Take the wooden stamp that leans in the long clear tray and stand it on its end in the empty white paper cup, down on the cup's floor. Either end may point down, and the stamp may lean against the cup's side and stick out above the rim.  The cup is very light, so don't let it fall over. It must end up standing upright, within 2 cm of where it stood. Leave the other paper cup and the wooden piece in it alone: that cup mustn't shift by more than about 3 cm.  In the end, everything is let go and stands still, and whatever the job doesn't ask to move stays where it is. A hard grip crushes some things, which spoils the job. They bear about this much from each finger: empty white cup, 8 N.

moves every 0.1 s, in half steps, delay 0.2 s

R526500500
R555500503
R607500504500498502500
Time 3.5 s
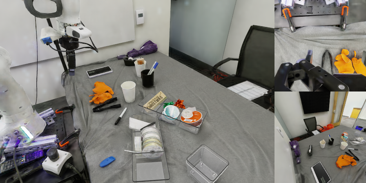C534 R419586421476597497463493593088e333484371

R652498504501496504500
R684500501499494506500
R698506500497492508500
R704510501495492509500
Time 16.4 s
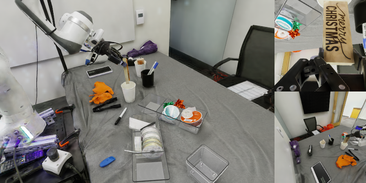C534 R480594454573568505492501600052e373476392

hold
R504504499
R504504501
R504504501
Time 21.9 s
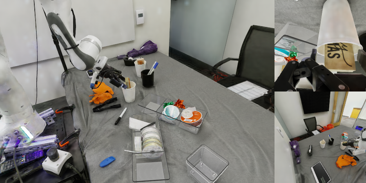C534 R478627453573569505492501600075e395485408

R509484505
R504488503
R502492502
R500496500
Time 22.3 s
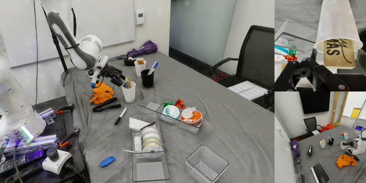C534 R480626454573568505493500600075e395485408

hold
R488484498
R475468497
R459438493
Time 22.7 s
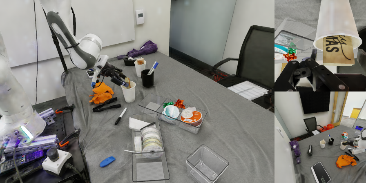C534 R480625454574567506492500600075e394484407

R442416490
R431400485
R425392484
R429402481
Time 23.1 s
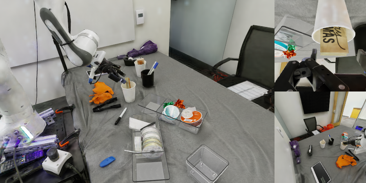C534 R476618455573568507491499600075e388481403

R435416483
R451448484
R468474486
R478494489
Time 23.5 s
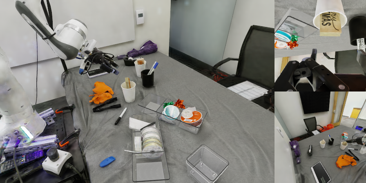C534 R469603454574567507491499600075e373477394

R485504492
R489506495
R492506497
R494504499
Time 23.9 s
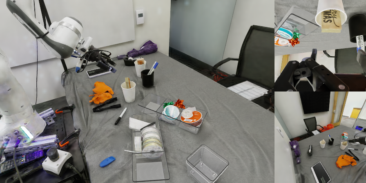C534 R466601453574567507491499600075e368476391

R496502499
R499500496
R503498494
R505498493
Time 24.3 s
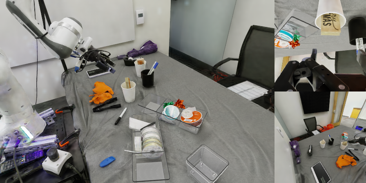C534 R465602454573568506491500600075e368476391

R503498496
R502498498
hold
hold
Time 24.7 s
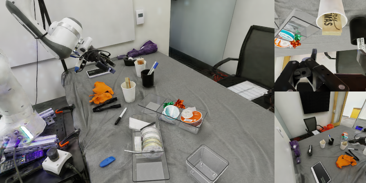C534 R465602453573568506492500600075e368476391

hold
hold
hold
hold
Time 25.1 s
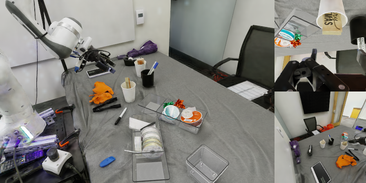C534 R465601453574568505492500600075e368476391

hold
hold
hold
hold
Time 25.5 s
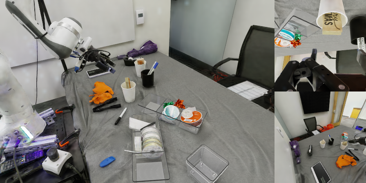C534 R465601453574568505492500600075e368476391

hold
hold
hold
hold
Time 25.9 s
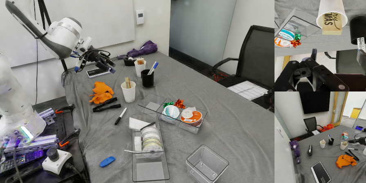C534 R465601453574568505492500600075e368476391

done
